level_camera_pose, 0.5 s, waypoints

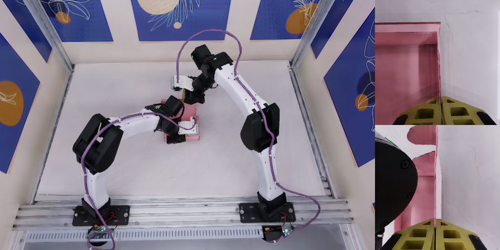R -14 778 573, -55 84 -2, -6 -2 100, 1. L -21 922 483, 44 90 8, 5 6 -100, 2. Camera 955, 0 86 51, 100 0 0
R496694393445584498494498600001 L495730371544590508505506400002

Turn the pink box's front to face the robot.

R496696392446584497494499600000 L495730366543590501506499400000
